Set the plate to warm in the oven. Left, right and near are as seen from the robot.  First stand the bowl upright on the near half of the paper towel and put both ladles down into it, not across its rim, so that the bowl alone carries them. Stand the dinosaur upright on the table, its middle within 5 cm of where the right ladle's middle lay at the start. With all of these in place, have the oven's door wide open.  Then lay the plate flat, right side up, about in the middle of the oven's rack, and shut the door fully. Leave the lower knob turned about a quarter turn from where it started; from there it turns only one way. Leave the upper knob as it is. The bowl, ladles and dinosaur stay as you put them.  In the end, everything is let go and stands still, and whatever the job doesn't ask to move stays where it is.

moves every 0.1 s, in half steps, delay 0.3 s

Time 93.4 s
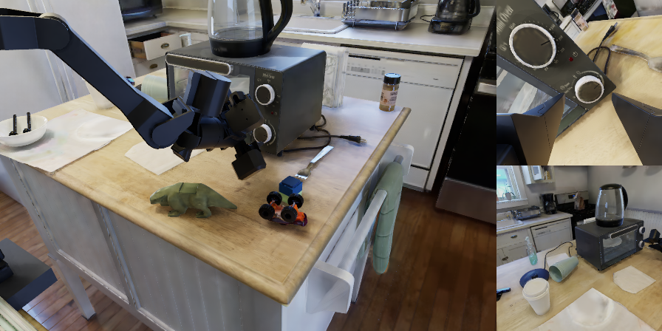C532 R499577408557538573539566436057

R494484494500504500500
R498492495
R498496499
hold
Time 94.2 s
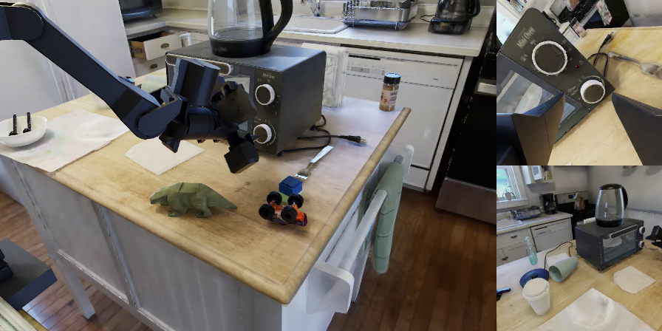C532 R497572406560537571537565434057

hold
hold
hold
hold
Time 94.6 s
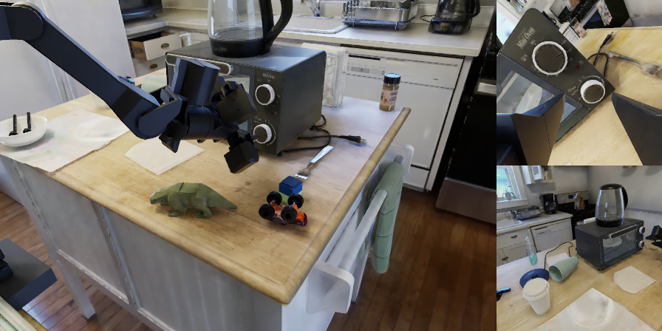C532 R497572406560537571537565434056

hold
hold
hold
hold
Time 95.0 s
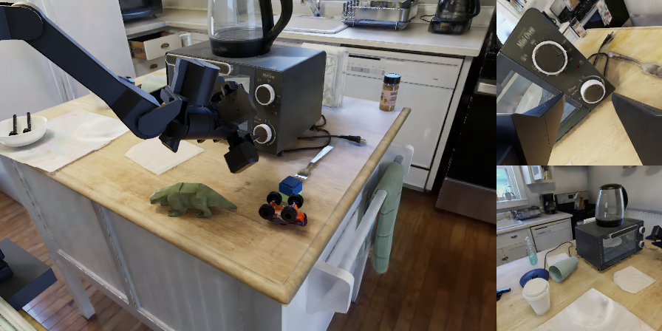C532 R497572406560537571537565434056

done
